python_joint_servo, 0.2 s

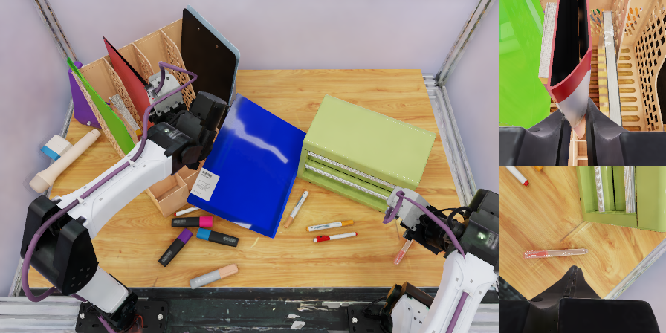R joints -34 41 44 -67 -35 -89, 174 -342 156, 61 28 -74, 75 -52 41, 0. L joints -35 89 75 -34 -66 -44, 381 221 246, 74 59 -31, 62 -78 -2, 12. Camera -167 7 972, 51 1 -86, 2 -100 -1
right.servo_j([-0.590, 0.720, 0.765, -1.171, -0.613, -1.548])
right.gripper.move(0.000)
left.servo_j([-0.603, 1.551, 1.313, -0.588, -1.146, -0.760])
left.gripper.move(0.012)

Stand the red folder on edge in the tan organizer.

left.servo_j([-0.593, 1.553, 1.303, -0.573, -1.097, -0.775])
left.gripper.move(0.000)
